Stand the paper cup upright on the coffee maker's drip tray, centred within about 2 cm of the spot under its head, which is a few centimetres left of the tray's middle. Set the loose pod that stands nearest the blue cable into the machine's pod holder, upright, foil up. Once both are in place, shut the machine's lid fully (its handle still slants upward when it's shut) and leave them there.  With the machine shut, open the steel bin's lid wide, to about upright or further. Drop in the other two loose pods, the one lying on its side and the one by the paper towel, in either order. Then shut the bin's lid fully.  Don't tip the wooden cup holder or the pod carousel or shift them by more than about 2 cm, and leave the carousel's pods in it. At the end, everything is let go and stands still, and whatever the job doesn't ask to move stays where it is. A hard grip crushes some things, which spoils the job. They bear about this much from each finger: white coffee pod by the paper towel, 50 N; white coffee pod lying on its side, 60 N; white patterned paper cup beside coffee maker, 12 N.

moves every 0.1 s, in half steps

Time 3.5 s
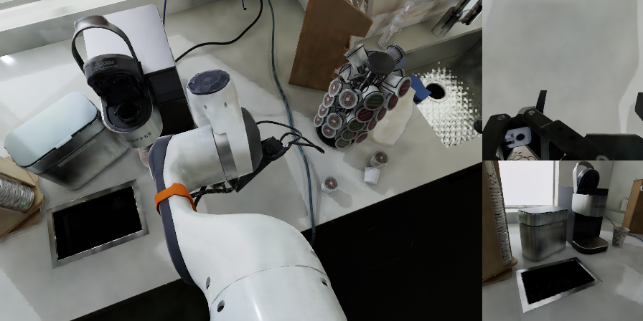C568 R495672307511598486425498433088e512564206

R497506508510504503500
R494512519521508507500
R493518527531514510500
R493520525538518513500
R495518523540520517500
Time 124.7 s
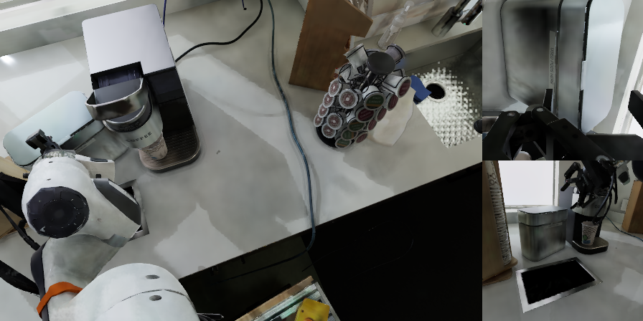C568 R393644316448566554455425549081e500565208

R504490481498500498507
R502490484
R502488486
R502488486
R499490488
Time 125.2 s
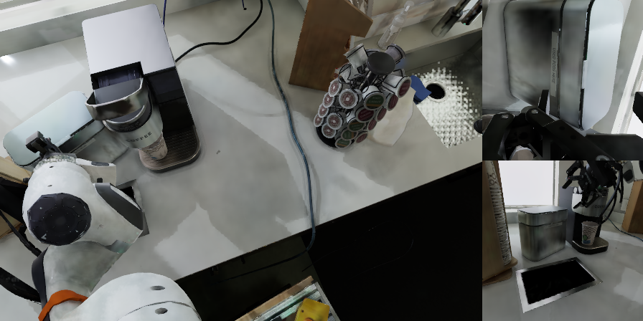C568 R394642313447566554455425548084e502565205

R497494492
R495496495
R494496497
R494496497
R494496497
R494496499
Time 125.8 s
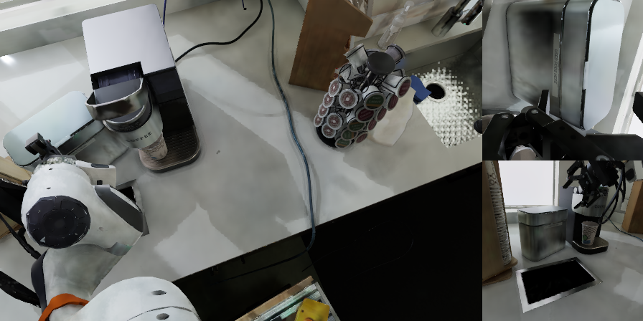C568 R394642312448566554455425549085e503565205

R494494501
R497494504
R497496506
R499500506
R499502504
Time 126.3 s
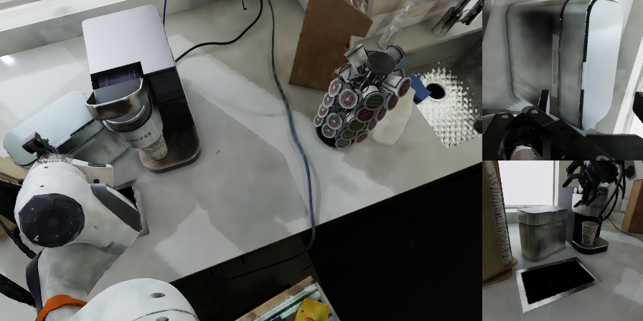C568 R394641312448567553455426550085e503564204

R498504502
R496504502
R496504502
R498504502
R498504502
R498502502
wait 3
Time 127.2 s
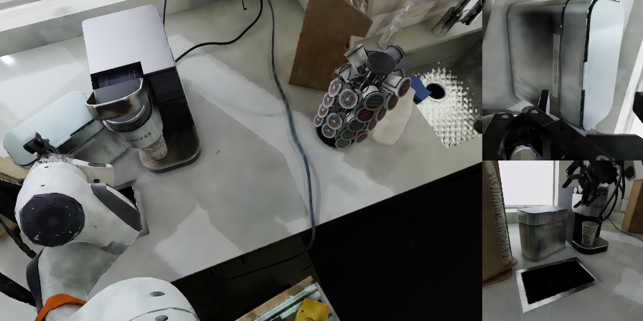C568 R394642312448567553455426550085e503565204

hold
hold
hold
hold
hold
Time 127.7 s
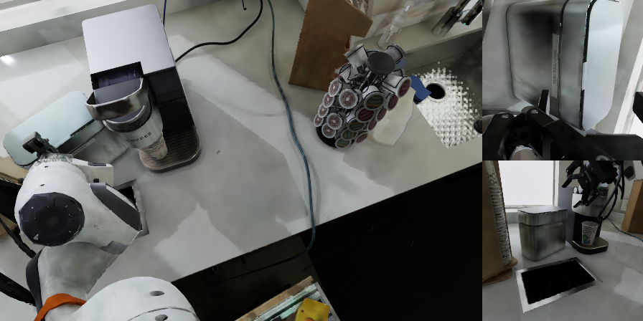C568 R394642312448567553455426550085e503565205

hold
hold
hold
hold
hold
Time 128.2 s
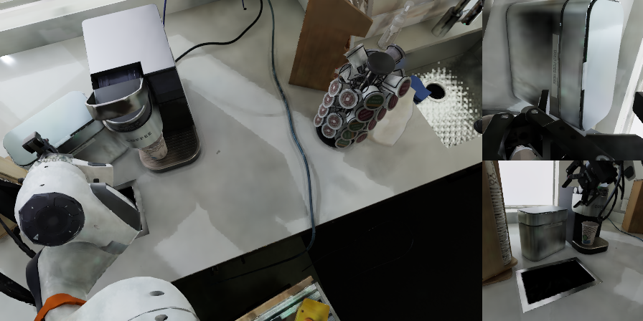C568 R394642312448567553455426550085e503565205

done
